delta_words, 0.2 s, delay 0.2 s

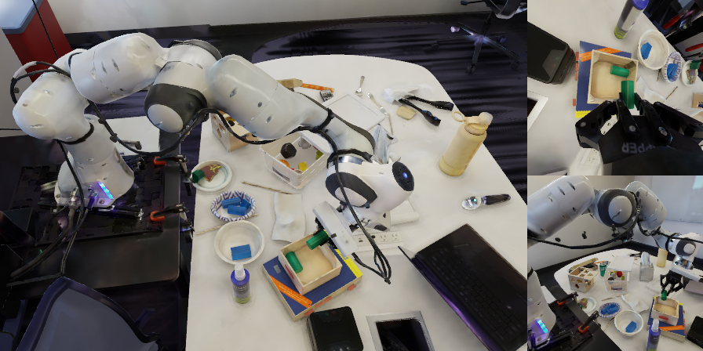R 159 927 528, -40 91 8, -53 -30 79, 29. Camera 1087, 0 78 63, 100 0 0

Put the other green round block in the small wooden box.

R left 5 down 16 away 1 cw 1 close 29
